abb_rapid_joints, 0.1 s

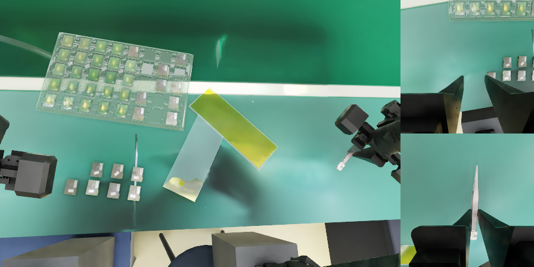R joints -40 111 81 -61 0 7, 269 -450 37, -2 2 -100, -72 -69 0, 8. L joints 7 70 54 -61 4 15, 236 244 107, 23 -5 -97, -15 -99 1, 32. Camera 156 -14 590, 27 -13 -95, -3 -99 12
T_ROB_R: MoveAbsJ [-39.6,111.1,80.6,-61.4,-0.1,6.8], vmax, fine, tool0;
T_ROB_R: g_MoveTo 8.0;
T_ROB_L: MoveAbsJ [6.5,70.2,54.0,-60.8,4.1,14.9], vmax, fine, tool0;
T_ROB_L: g_MoveTo 31.8;

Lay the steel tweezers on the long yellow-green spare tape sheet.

T_ROB_R: MoveAbsJ [-39.7,110.8,81.5,-62.7,-0.3,6.7], vmax, fine, tool0;
T_ROB_R: g_MoveTo 5.6;
T_ROB_L: g_MoveTo 33.1;
